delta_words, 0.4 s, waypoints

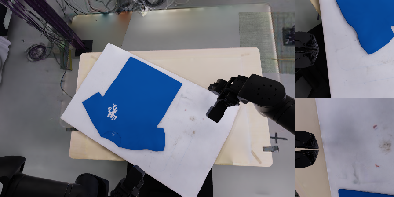R 210 810 204, -9 96 26, -82 -22 52, 0. L -131 806 -193, 22 97 13, 80 -10 -60, 0. Camera 881, -12 97 20, 99 12 0

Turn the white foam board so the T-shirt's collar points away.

R right 3 away 20 tipaway 1 ccw 2 tipright 1 L right 18 down 1 near 16 ccw 3 tipright 1 open 1
